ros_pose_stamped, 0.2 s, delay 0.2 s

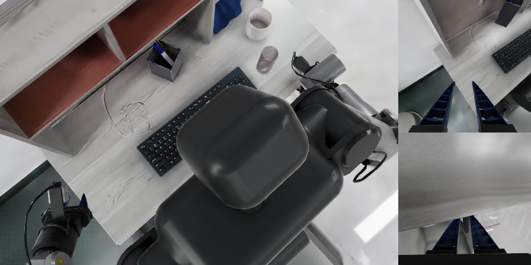R 78 -525 -42, -1 -31 -95, -1 -95 31, 20. L 284 320 199, 51 -36 -79, -57 -82 0, 38. Camera 48 69 1246, 14 -12 -98, -66 -75 0
right_pose: {position: {x: 0.0779, y: -0.5254, z: -0.0416}, orientation: {x: 0.988, y: -0.003, z: -0.003, w: 0.155}}
right_gripper: {position: 0.0199}
left_pose: {position: {x: 0.2838, y: 0.3204, z: 0.1986}, orientation: {x: 0.901, y: -0.284, z: 0.312, w: 0.100}}
left_gripper: {position: 0.0379}

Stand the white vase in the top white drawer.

right_pose: {position: {x: 0.0867, y: -0.5295, z: 0.0053}, orientation: {x: 0.990, y: 0.010, z: 0.003, w: 0.138}}
right_gripper: {position: 0.0607}
left_gripper: {position: 0.0382}
